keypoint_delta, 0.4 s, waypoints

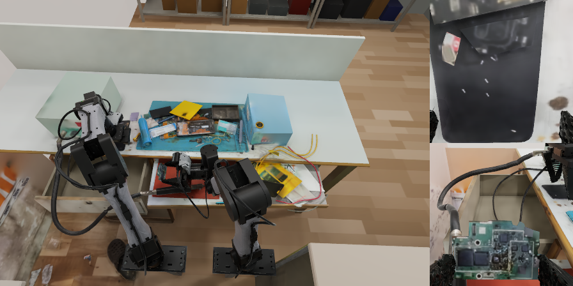R -161 775 362, -98 18 3, 4 2 100, 66. L -385 806 512, -1 99 12, 100 1 2, 93. Camera 874, 2 84 54, 100 -2 0

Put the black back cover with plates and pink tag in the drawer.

R500500500501500516499500483 L495510493507499496498501496
